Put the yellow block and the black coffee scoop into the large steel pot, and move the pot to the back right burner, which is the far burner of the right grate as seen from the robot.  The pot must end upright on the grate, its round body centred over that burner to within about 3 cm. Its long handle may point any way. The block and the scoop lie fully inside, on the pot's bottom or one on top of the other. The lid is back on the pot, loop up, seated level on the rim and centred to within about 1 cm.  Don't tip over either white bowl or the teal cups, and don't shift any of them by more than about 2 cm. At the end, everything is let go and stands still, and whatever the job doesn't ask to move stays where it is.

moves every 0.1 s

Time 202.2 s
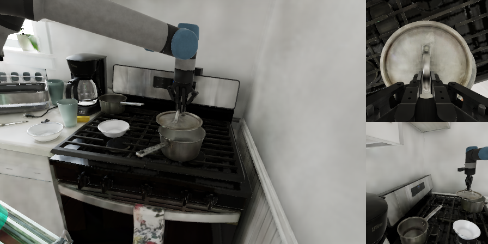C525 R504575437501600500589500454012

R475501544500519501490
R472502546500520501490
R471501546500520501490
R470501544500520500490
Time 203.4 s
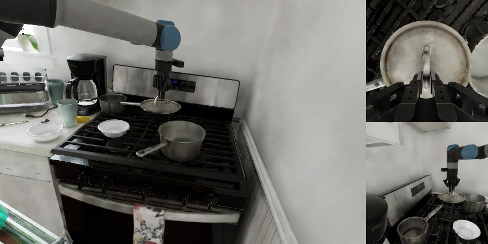C525 R482573468500600500556500417012

R500504500
R499503500
R500502500
R500502500
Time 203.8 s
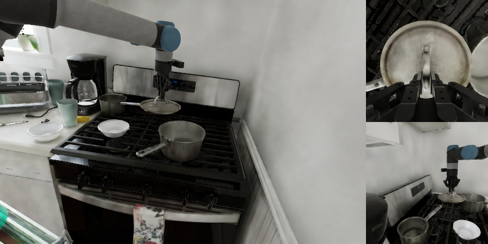C525 R482574468500600500556500417012

hold
hold
hold
R500506500
R500512500
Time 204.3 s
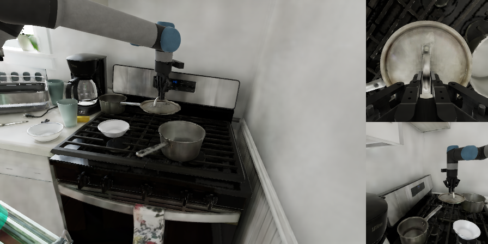C525 R482575468500600500556500417012

R500514500
R500514500
R500515500
R500517500
